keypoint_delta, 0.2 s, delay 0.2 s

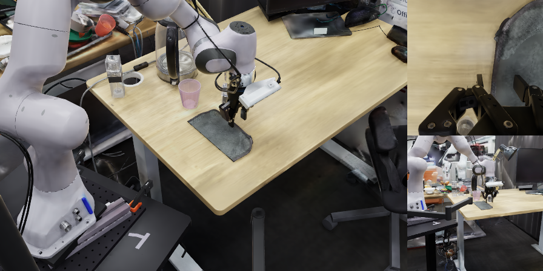R 110 942 1023, 2 100 1, -78 2 -63, 50. Camera 976, 0 70 71, 100 0 0

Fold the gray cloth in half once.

R498410499502500502495500496
